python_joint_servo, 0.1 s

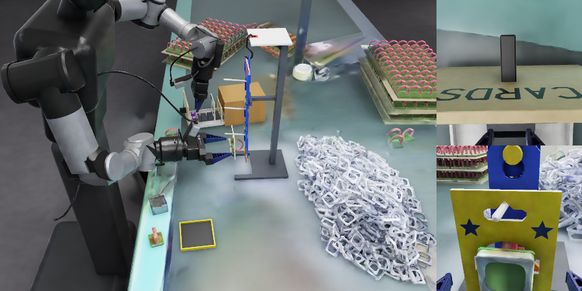R joints -23 -12 68 -76 82 59 23, 430 17 107, 98 19 -2, 19 -98 0, 84. L joints -49 68 -59 -89 84 76 -131, 315 320 65, -23 -5 -97, -17 99 -1, 26. Camera 384 -1032 962, 1 78 -63, 100 -2 -1
right.servo_j([-0.393, -0.214, 1.188, -1.321, 1.439, 1.022, 0.393])
right.gripper.move(0.084)
left.servo_j([-0.856, 1.187, -1.032, -1.548, 1.474, 1.325, -2.281])
left.gripper.move(0.026)

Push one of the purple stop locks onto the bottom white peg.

right.servo_j([-0.362, -0.227, 1.206, -1.363, 1.450, 1.039, 0.377])
left.servo_j([-0.883, 1.149, -1.036, -1.474, 1.497, 1.368, -2.252])
left.gripper.move(0.025)
